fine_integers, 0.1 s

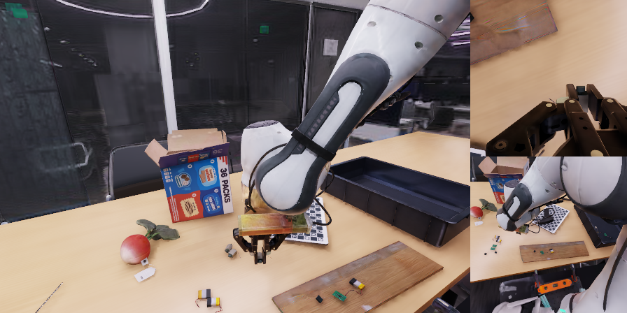R 485 206 73, 0 0 -100, 45 89 0, 18. Camera 106 480 506, 83 -46 -32, -49 -87 -2
48531,20570,7273,-7223,-30567,32,1784

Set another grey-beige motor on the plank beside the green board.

44051,18286,8039,-6965,-30595,-451,19
